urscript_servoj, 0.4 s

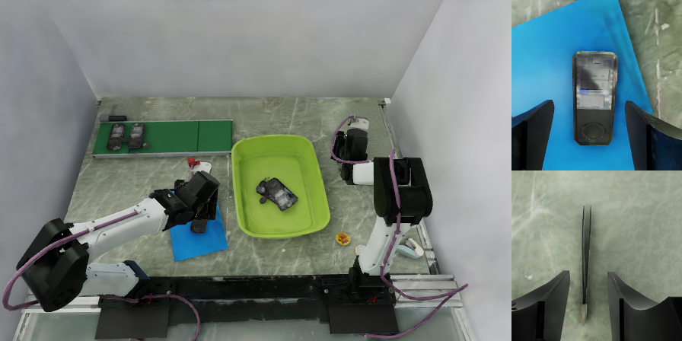R joints 0 108 47 31 8 5, 468 -330 41, 86 -15 -48, -18 -98 0, 34. L joints -45 74 40 -26 -24 -31, 234 149 71, 63 -4 -78, -10 -99 -3, 67. Camera -184 8 942, 53 -3 -85, -2 -100 2
servoj([-0.0052, 1.8843, 0.8282, 0.5405, 0.1444, 0.0880]) # right
rq_move(155) # right
servoj([-0.7778, 1.2840, 0.6976, -0.4571, -0.4190, -0.5434]) # left
rq_move(60) # left

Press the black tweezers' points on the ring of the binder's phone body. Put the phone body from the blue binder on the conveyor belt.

servoj([-0.0055, 1.8706, 0.8281, 0.5425, 0.1507, 0.0785]) # right
rq_move(156) # right
servoj([-0.7788, 1.2840, 0.6928, -0.4571, -0.4367, -0.5462]) # left
rq_move(58) # left
